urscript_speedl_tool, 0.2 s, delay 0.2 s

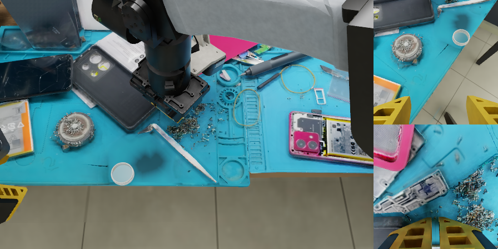R -25 521 294, -1 100 0, 76 0 -64, 2. L -220 443 157, 57 71 42, 58 1 -81, 47. Camera 537, 0 89 46, 100 0 0

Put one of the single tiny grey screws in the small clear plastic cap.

speedl(in_tool([-0.041, 0.005, -0.095, 0.02, -0.02, 0.01]), a=5) # right
rq_move(255) # right
speedl(in_tool([0.000, 0.000, 0.000, 0.00, 0.00, 0.00]), a=5) # left
rq_move(129) # left
